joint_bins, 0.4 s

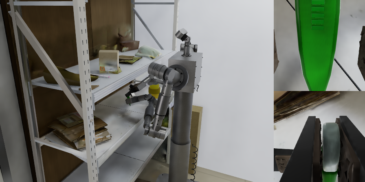R joints 99 -115 -84 -99 59 64 -39, 423 -34 168, 40 85 -34, 75 -52 -42, 7. L joints 76 105 -32 -101 37 51 -56, 397 -21 126, 74 -53 -42, -58 -82 1, 45. Camera -350 1654 881, 35 -87 -34, -93 -38 0

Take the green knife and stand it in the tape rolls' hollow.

137 131 134 122 125 137 141 13 128 128 128 128 128 128 128 255
